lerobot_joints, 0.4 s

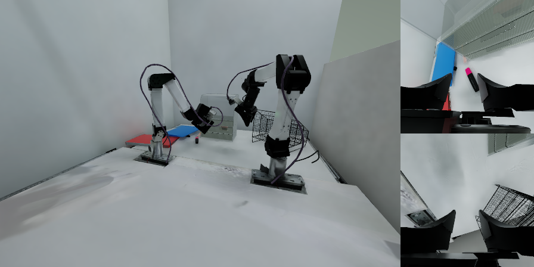R joints 28 82 72 -59 -7 -47, 259 -152 188, 24 28 -93, 96 -20 18, 60. L joints -41 89 29 29 -50 11, 324 165 106, 93 14 -34, -7 -84 -54, 66. Camera -700 -224 399, 89 34 -29, 36 -93 0
{"right_j1.pos": 27.9, "right_j2.pos": 81.5, "right_j3.pos": 71.6, "right_j4.pos": -58.7, "right_j5.pos": -6.8, "right_j6.pos": -47.4, "right_grip.pos": 67, "left_j1.pos": -40.9, "left_j2.pos": 89.1, "left_j3.pos": 29.4, "left_j4.pos": 28.7, "left_j5.pos": -49.8, "left_j6.pos": 10.6, "left_grip.pos": 73}

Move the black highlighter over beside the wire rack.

{"right_j1.pos": 27.9, "right_j2.pos": 81.5, "right_j3.pos": 71.6, "right_j4.pos": -58.7, "right_j5.pos": -6.8, "right_j6.pos": -47.4, "right_grip.pos": 67, "left_j1.pos": -38.9, "left_j2.pos": 91.7, "left_j3.pos": 21.5, "left_j4.pos": 27.2, "left_j5.pos": -55.6, "left_j6.pos": 26.8, "left_grip.pos": 62}
